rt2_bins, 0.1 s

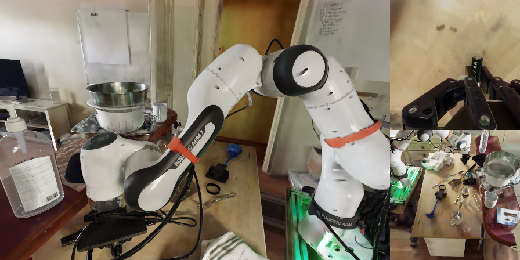R 560 367 19, 0 -1 -100, 70 71 0, 13. Camera 239 621 544, 36 -85 -38, -91 -41 6

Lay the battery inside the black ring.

0 126 123 141 128 128 129 254
